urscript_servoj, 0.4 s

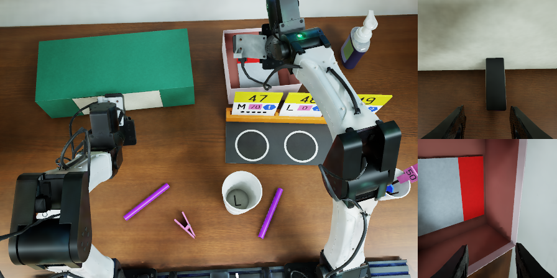R joints 13 123 111 -42 6 -81, 553 -142 160, 60 3 -80, 80 4 60, 35. L joints -1 101 41 14 -3 -1, 413 253 30, 68 5 -73, 7 -100 0, 34. Camera 26 38 897, 35 -2 -93, -4 -100 1
servoj([0.2276, 2.1497, 1.9294, -0.7284, 0.1098, -1.4164]) # right
rq_move(165) # right
servoj([-0.0205, 1.7675, 0.7141, 0.2368, -0.0599, -0.0247]) # left
rq_move(166) # left

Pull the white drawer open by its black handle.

rq_move(163) # right
servoj([-0.0315, 1.8320, 0.7703, 0.2719, -0.0668, -0.0328]) # left
rq_move(167) # left
